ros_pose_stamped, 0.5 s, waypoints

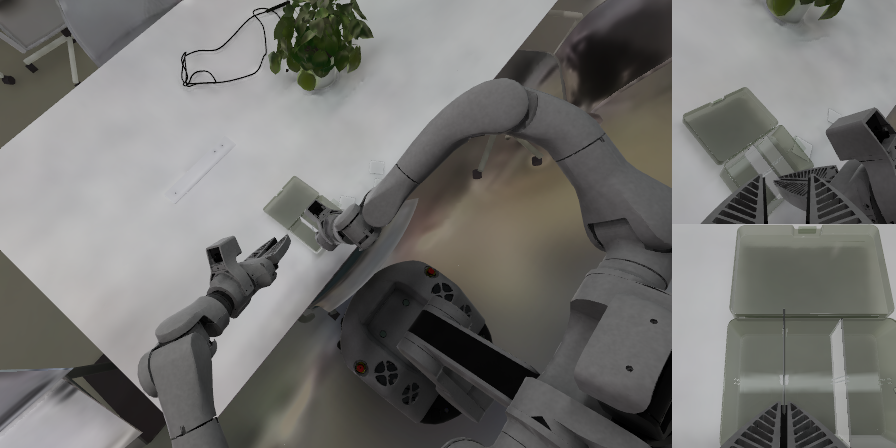R 519 7 74, 34 0 -94, 0 -100 0, 1. L 542 124 267, 16 -71 -69, -62 -61 48, 31. Camera 308 199 1093, 18 -23 -96, -78 -63 0
right_pose: {position: {x: 0.5194, y: 0.0072, z: 0.0743}, orientation: {x: 0.985, y: 0.000, z: 0.173, w: 0.000}}
right_gripper: {position: 0.0009}
left_pose: {position: {x: 0.5423, y: 0.1241, z: 0.2671}, orientation: {x: 0.876, y: -0.277, z: 0.202, w: 0.340}}
left_gripper: {position: 0.0309}

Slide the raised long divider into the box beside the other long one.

right_pose: {position: {x: 0.5200, y: 0.0072, z: 0.0661}, orientation: {x: 0.985, y: -0.001, z: 0.174, w: -0.001}}
right_gripper: {position: 0.0000}
left_pose: {position: {x: 0.5423, y: 0.1241, z: 0.2670}, orientation: {x: 0.875, y: -0.278, z: 0.201, w: 0.340}}
left_gripper: {position: 0.0302}
